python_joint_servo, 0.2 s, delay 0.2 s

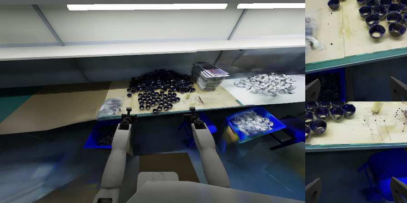R joints 5 -8 -1 98 0 -41 -1, 600 -292 197, 79 -9 -60, -1 -99 13, 89. L joints -6 8 0 -98 1 39 1, 599 279 194, 80 5 -60, -3 -99 -12, 89. Torso joints -135. Base. Camera 157 62 913, 65 0 -76, 0 -100 0
right.servo_j([0.096, -0.133, -0.017, 1.716, -0.006, -0.708, -0.014])
right.gripper.move(0.089)
left.servo_j([-0.104, 0.144, 0.001, -1.714, 0.015, 0.683, 0.015])
left.gripper.move(0.089)
torso.move(-0.135)
base.move(0.000, 0.000, 0.000)

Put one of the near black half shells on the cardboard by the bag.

base.move(0.019, 0.004, -0.024)
